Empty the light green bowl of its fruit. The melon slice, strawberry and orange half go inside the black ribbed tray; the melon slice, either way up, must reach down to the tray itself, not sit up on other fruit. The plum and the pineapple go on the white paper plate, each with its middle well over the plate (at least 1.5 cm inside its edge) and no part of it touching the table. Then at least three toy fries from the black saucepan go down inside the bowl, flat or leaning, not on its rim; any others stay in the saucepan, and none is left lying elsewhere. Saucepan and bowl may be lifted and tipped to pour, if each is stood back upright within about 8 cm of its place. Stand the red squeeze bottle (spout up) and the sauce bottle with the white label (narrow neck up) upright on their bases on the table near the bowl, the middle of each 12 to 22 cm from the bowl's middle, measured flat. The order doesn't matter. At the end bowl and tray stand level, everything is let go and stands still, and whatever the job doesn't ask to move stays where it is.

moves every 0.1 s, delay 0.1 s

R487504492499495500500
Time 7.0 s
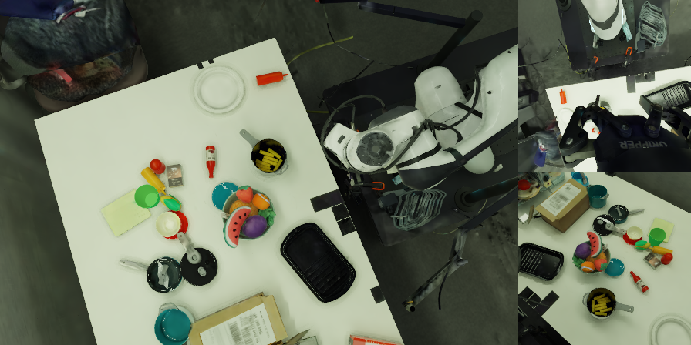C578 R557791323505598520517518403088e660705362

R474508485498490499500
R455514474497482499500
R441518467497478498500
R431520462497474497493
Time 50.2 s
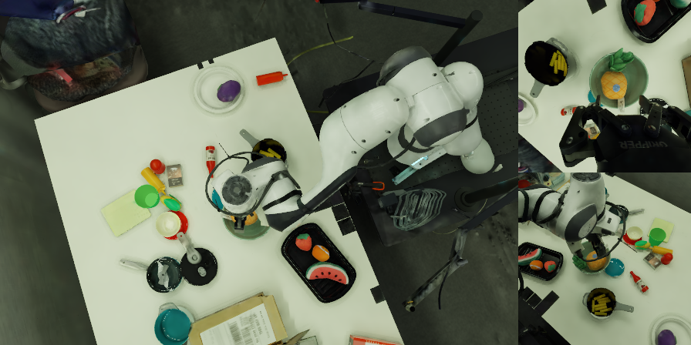C578 R482828292500600501492501400086e581711336

hold
R501516500
R501533500
R500552500
R498567499
R497562499
R496551499
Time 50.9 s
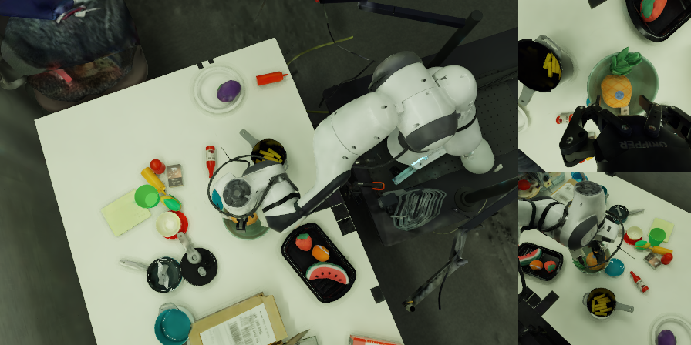C578 R484843292502600501492502400086e576715334

R495530498
R495514498
R495504497498500503500
R495501497498500503500
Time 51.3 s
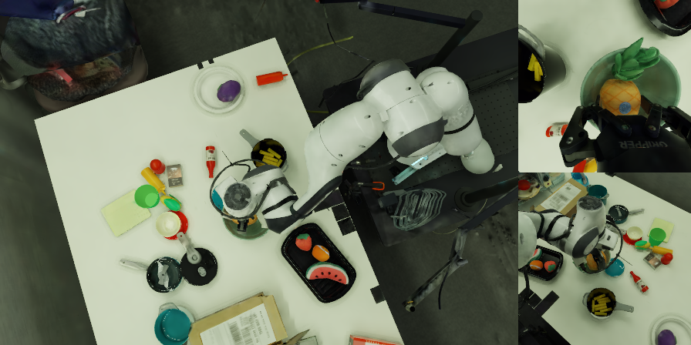C578 R484850293502600501492502400086e572718332

R495501498
R496501498
R498502499
R500503500
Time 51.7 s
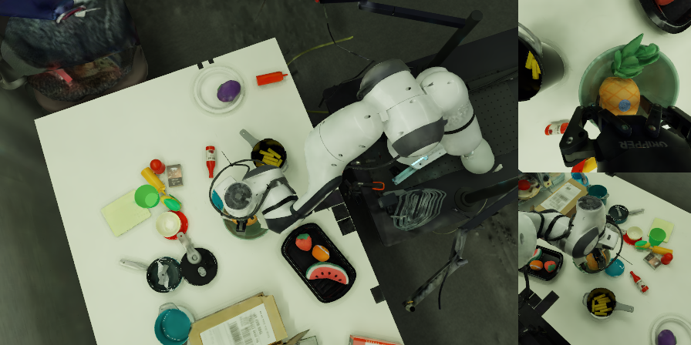C578 R482850292500600500492500400086e572718332

R501503500
R501502501
hold
hold
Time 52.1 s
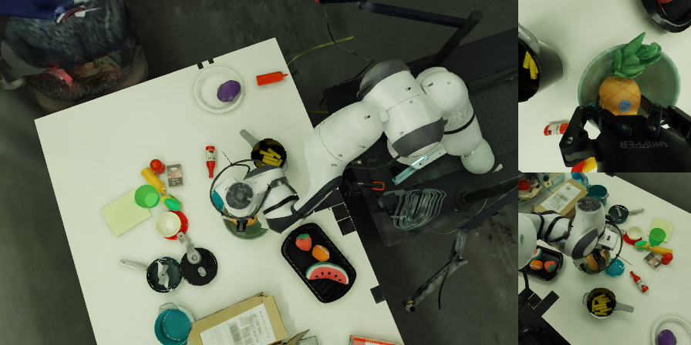C578 R483851292500600500492500400086e572718332

hold
hold
hold
hold
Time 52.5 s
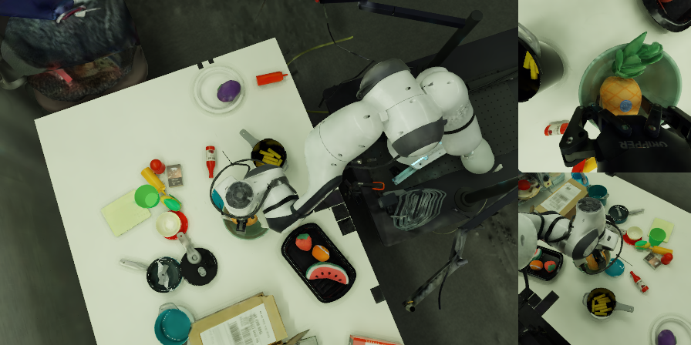C578 R483851292500600500491500400086e572718333

hold
R501500499500500499460
R501499499500500499460
R501499499500500499460
R501500499500500499460
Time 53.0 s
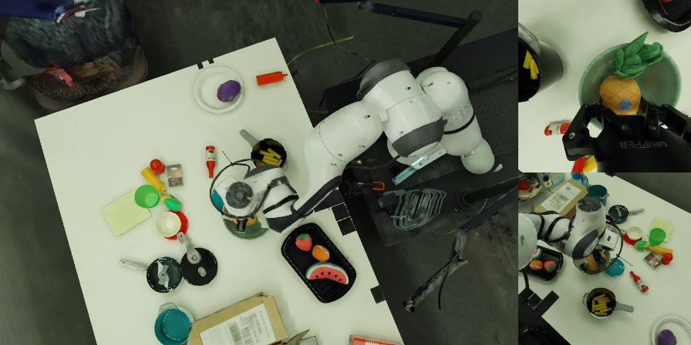C578 R483851292500600500491500400074e572718333

R501500499500500499460
R501500499500500499460
R501485499
R500470500
R500444503
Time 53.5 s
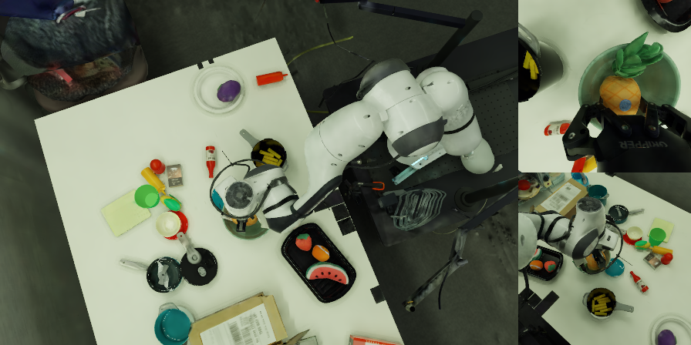C578 R482849292500600500492500400074e573717333

R499423507500499500490
R495417525500496500490
R493421541500494500490
R488442562500492499490
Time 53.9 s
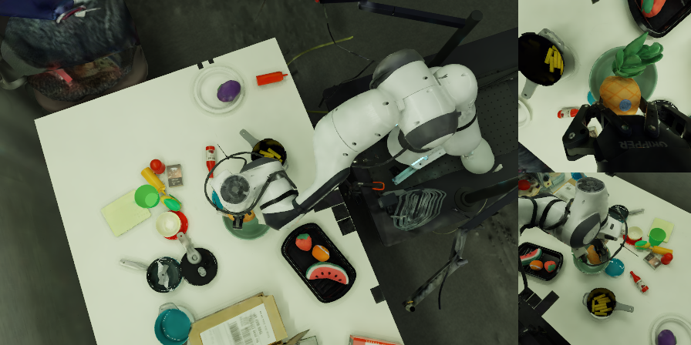C578 R480829296499600501494500400074e579712337

R484462575500491499490
R481479582500489499490
R479488583500489499490
R478492581499488499490
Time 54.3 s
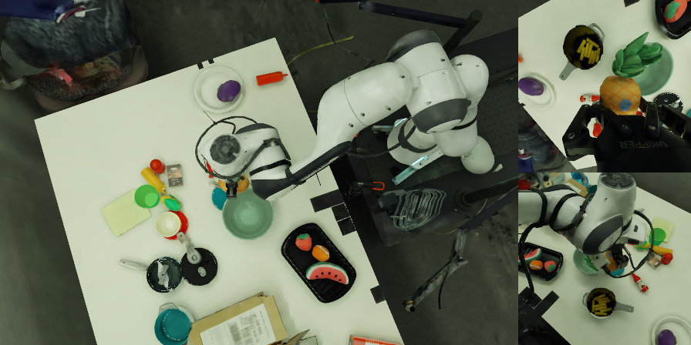C578 R474819320499600501503501400074e583708344

R477492579499488499490
R476496578499488499490
R474500578500488499490
R472505578500488499490
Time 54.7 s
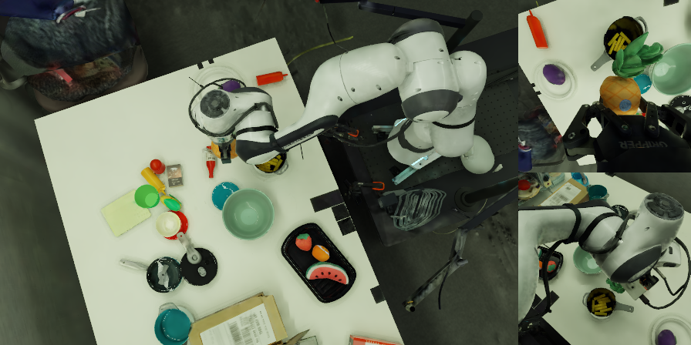C578 R468818346500600500514500401074e580709351

R470509578500488499490
R469514578499488499490
R469517578499488499490
R468520578500488500490
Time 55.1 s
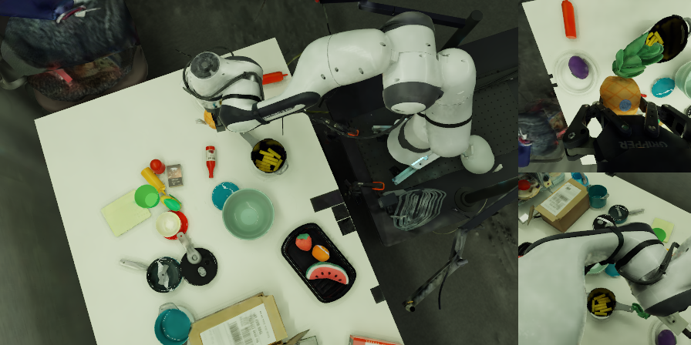C578 R462821370500600500526500403074e574714357

R467521578500488500490
R467524576500488500490
R467526575500488499490
R470538563500490499490
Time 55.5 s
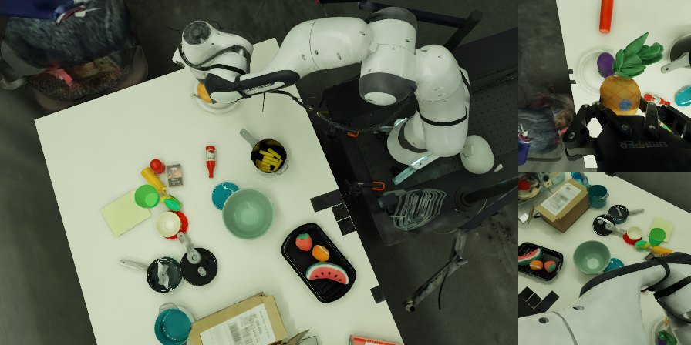C578 R456827391500600500535500406074e566721364

R473549552500492500490
R479558530500494500490
R483561514500496500490
R484550503
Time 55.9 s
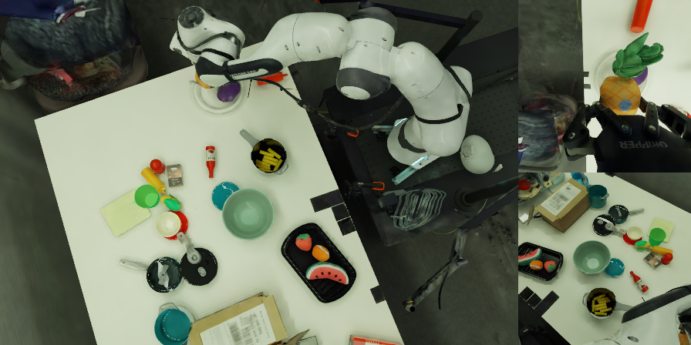C578 R452841407502600500541499409074e558733371

R485537499
R486519499501499503490
R488506501501499503490
R489500501501499503490
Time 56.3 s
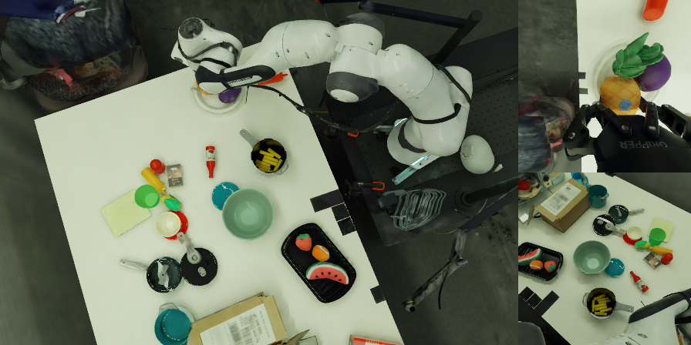C578 R451853407502600499542498409074e554740373

R491500501
R492501501
R492501501
R493501500
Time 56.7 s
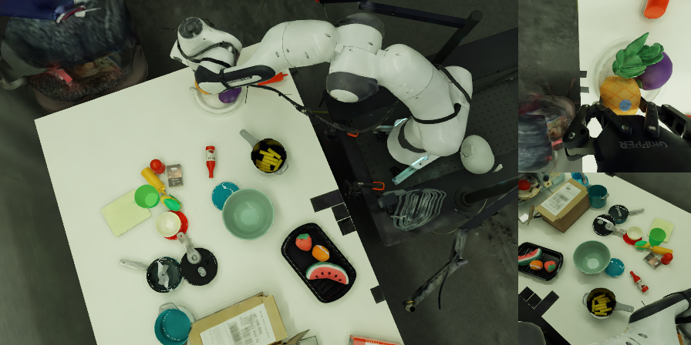C578 R450852407501600500542499409074e554740373

R495501500
R497501500
hold
hold
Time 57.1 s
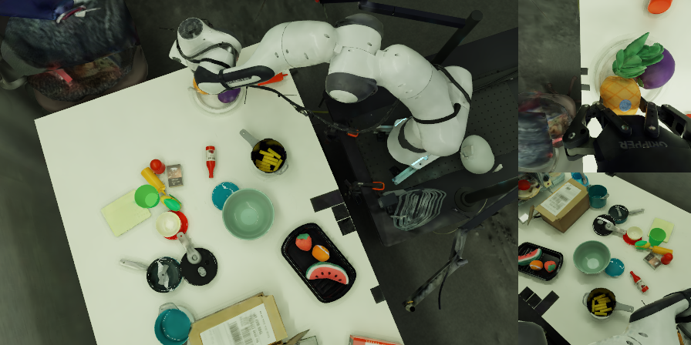C578 R448853407500600500543500410074e554741373

hold
hold
hold
R501500501500500500514
R501499501500500500514
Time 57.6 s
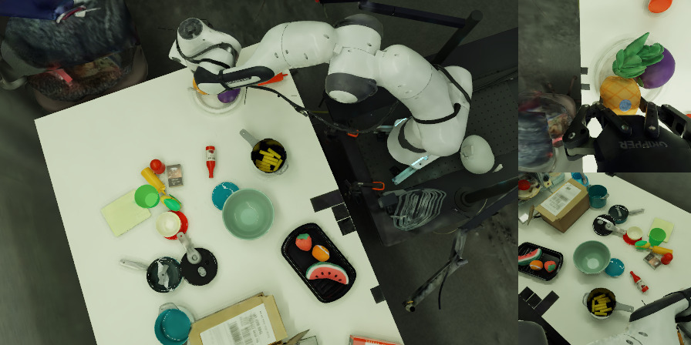C578 R448853407500600500543500410074e554741373

R501499501500500500514
R501499501500500500507
R501485499500501499500
R502470497
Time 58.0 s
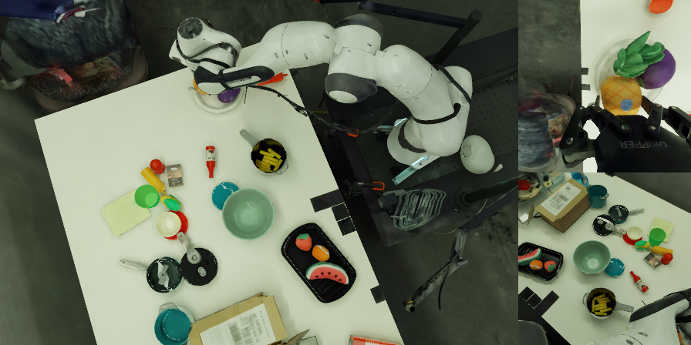C578 R448852407500600500543500410088e554740372

R513452483499510492500
R527438468497519486500
R541438450496529478500
R550444439496536474500
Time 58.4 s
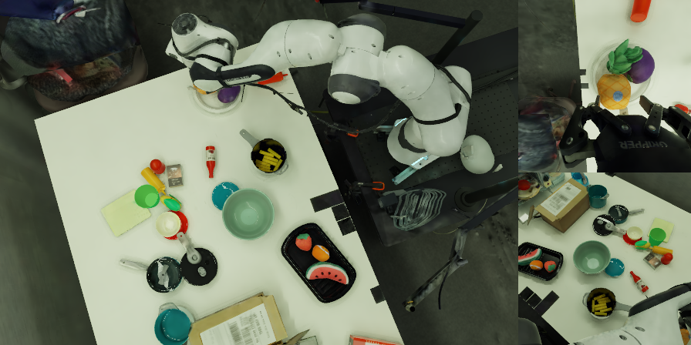C578 R450842403506600498534496406088e555738370

R556459433496541470492
R558472432496543468492
R559485432497545467484
R559492433497546466489
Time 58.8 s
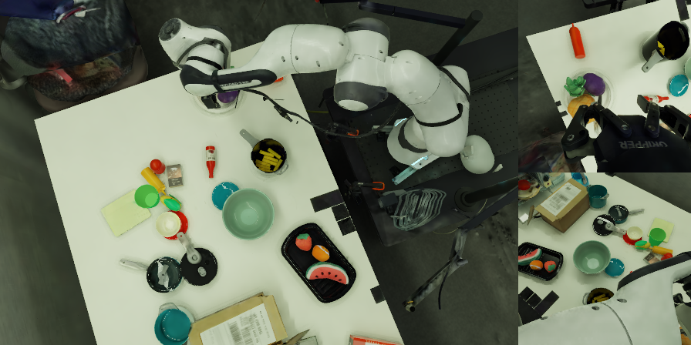C578 R465830382531594485494486401078e556734365

R557499436497545466480
R556504437497543467487
R551506447498537471482
R546505455499531474492
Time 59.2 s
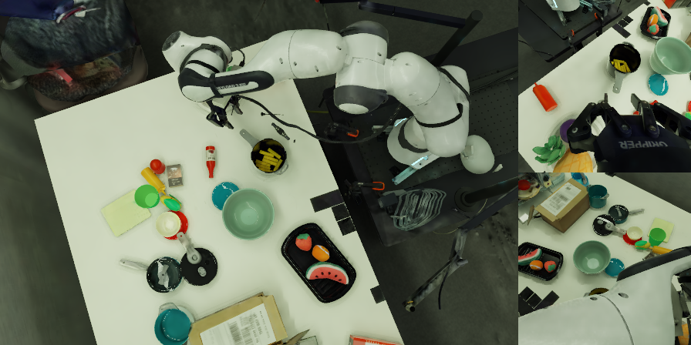C578 R480832360547579460445491417055e556734363

R535500471500521482493
R526493484501512488500
R518489492501507493500
R514486496501504495500
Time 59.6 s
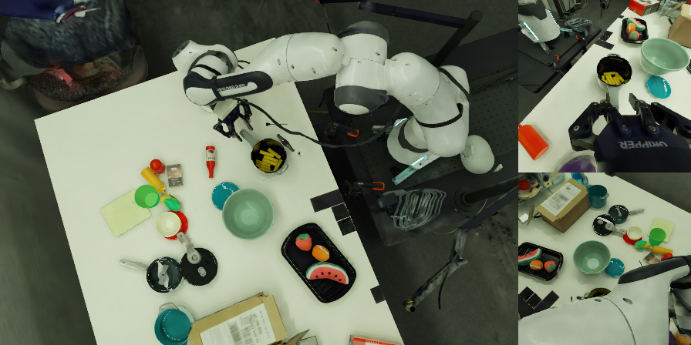C578 R485835353550572452432497426048e556733363

R513487497501503496500
R513488498501503496500
R511490498501502496500
R508493499
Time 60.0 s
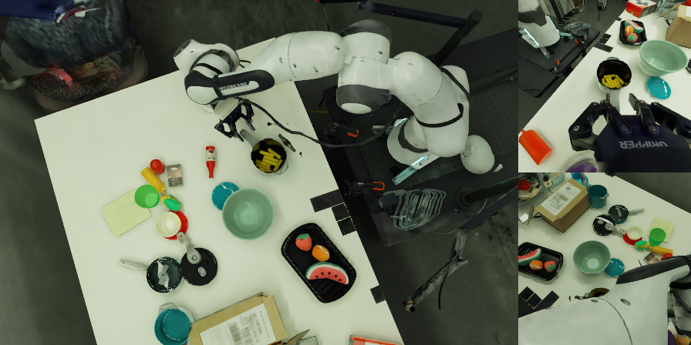C578 R487832353550571451431499428048e557732363

R505497500
R502501500
R500502501
R499502501
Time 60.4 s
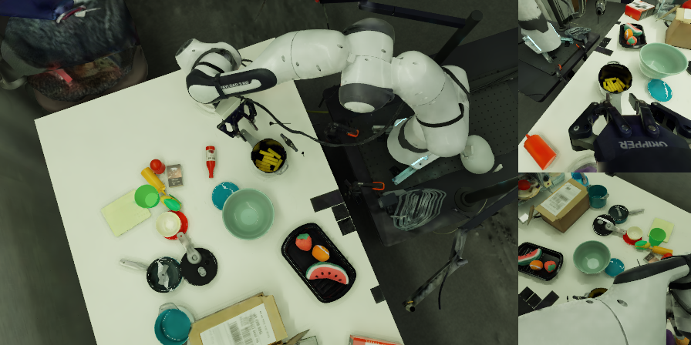C578 R489831352551570451430501429048e558731363

R498502501
R498502501
R498502501
R498502501
R498502501
R498502501
R498502501
R498512501
R499523500
R499533500
R498540500
R498537500
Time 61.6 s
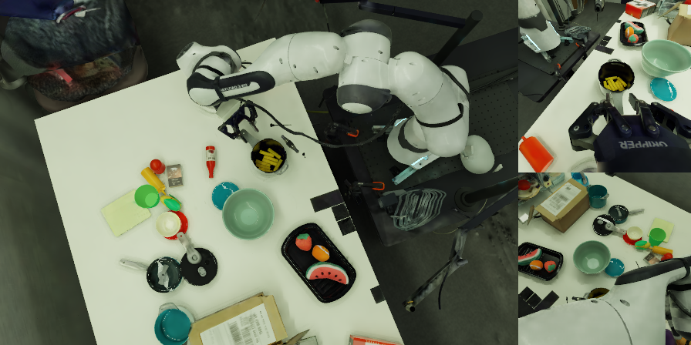C578 R489837352552570451430502429048e556733363

R498530501
R497519501
R496509501500499503500
R496504501500499503500
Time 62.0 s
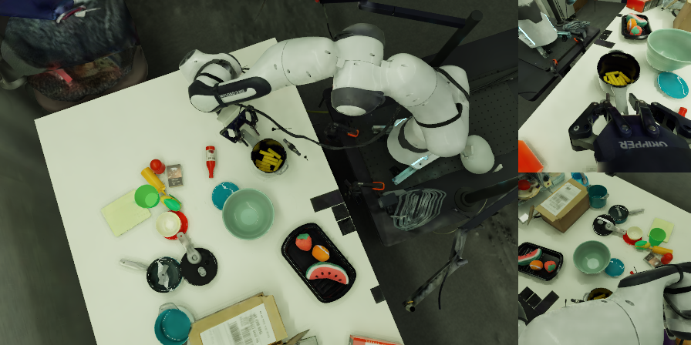C578 R490845352553569451430503429048e554736363

R496501501499499503500
R496501501499499503500
R496502501499499503500
R497501501
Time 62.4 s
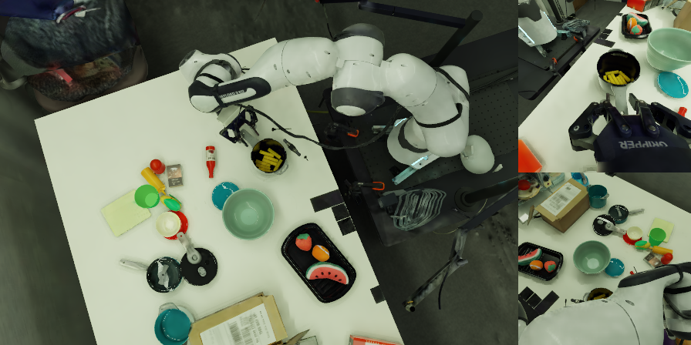C578 R489845352552570451430502428048e554736363

hold
hold
hold
hold
